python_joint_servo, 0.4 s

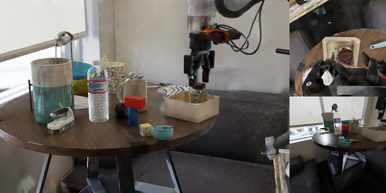R joints -2 -35 12 -144 6 110 33, 365 73 117, 1 1 -100, 45 90 1, 75. Camera 215 1449 461, 23 -94 -27, -97 -23 -1
arm.servo_j([-0.036, -0.613, 0.205, -2.517, 0.112, 1.928, 0.574])
arm.gripper.move(0.075)

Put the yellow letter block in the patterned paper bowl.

arm.servo_j([-0.057, -0.322, 0.389, -2.205, 0.106, 1.907, 0.982])
arm.gripper.move(0.064)
